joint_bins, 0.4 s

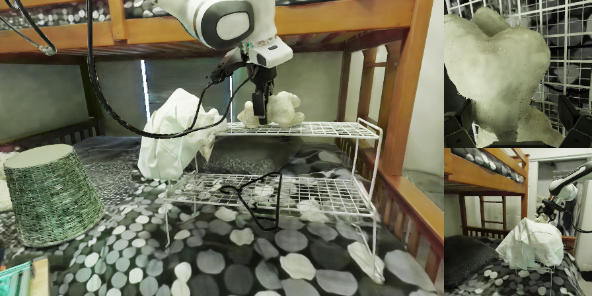R joints 0 10 -1 -105 19 135 41, 700 29 413, 35 23 -91, -73 -54 -42, 88. Camera 213 -501 538, 51 81 -29, 84 -54 -4

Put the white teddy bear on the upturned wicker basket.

129 128 127 128 128 128 128 252
